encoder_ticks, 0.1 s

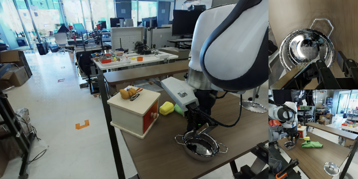R joints 24 40 -5 -125 8 164 113, 505 167 33, -1 0 -100, 98 -18 -1, 30. Camera 269 454 353, 84 -30 -45, -35 -93 -3
2321,2506,1993,630,2139,3913,3331,30

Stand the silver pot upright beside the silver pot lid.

2326,2523,1990,640,2137,3928,3332,0
